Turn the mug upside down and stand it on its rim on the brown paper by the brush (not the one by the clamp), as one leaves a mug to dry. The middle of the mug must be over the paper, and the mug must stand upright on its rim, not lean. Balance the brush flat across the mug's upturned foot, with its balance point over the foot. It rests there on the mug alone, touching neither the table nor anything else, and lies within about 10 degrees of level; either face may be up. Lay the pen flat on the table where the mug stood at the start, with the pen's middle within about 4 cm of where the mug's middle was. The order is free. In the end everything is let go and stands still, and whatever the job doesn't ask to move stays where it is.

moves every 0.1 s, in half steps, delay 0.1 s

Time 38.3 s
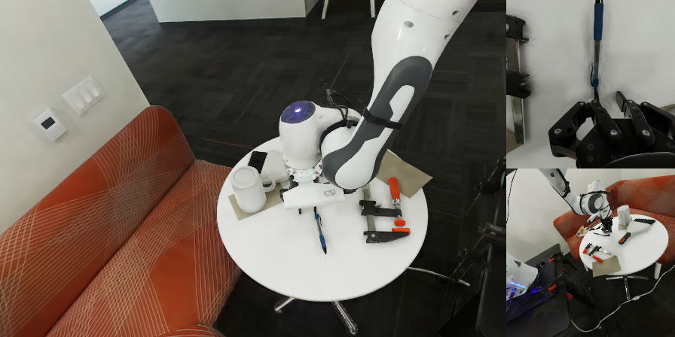C546 R506675367500600500400500496038e585526353

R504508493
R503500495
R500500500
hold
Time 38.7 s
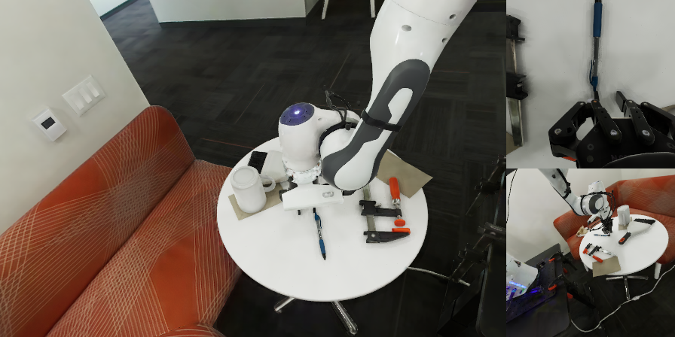C546 R506676367500600500400500497038e585527353

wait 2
R500486500
R501472498
R507454483
R513436466
R526438440
R542444420
R547454430
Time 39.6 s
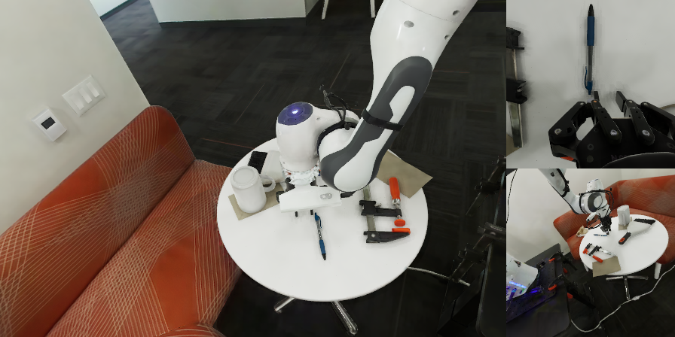C546 R504673363499600499400499497038e585525352

R548460431
R544464441
R543466454
R538478465
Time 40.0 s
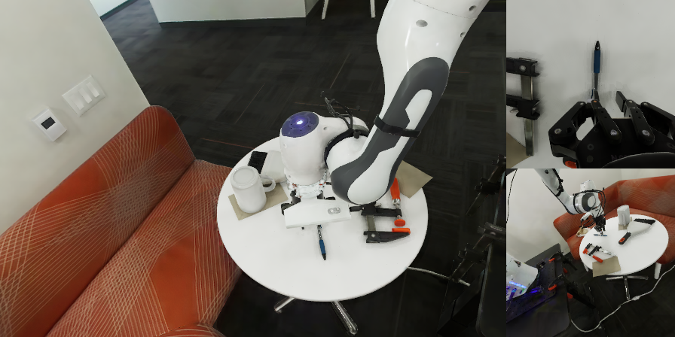C546 R507672352501600499400501497038e584521347

R534488477
R529494486
R524492492
R519494496
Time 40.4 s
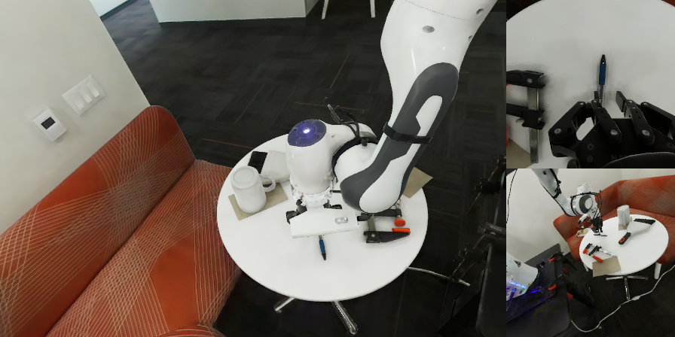C546 R510674347502600499400502497038e584520345

R517496499
R513500502
R513502502
R511504502
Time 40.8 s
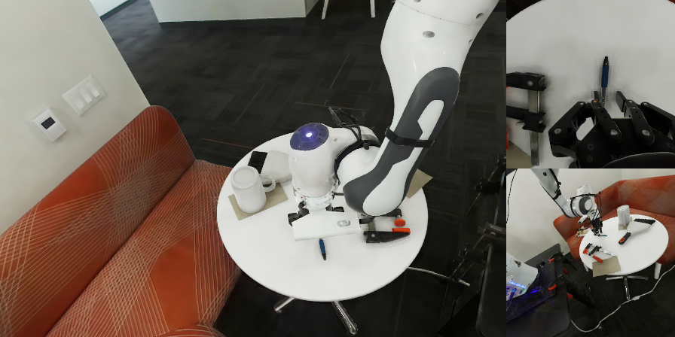C546 R511675347502600499400502497038e583521345

R509502501
R506498502
R506496502
R506496502
R506496502
R506496502
